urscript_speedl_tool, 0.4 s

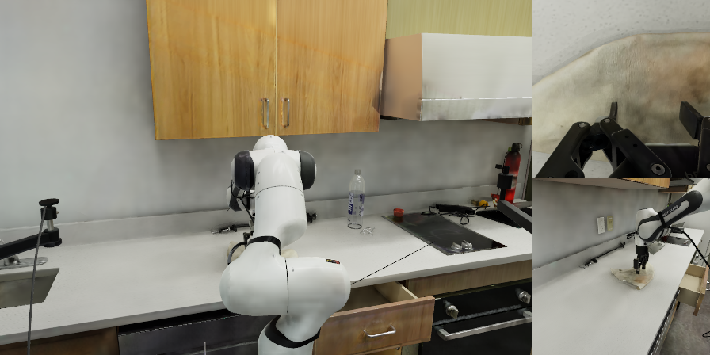R -18 667 1404, 1 100 -2, -97 1 -23, 69. Camera 890, 0 24 97, 100 0 0

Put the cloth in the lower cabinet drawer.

speedl(in_tool([0.000, 0.000, 0.028, 0.00, 0.00, 0.00]), a=5)
rq_move(56)
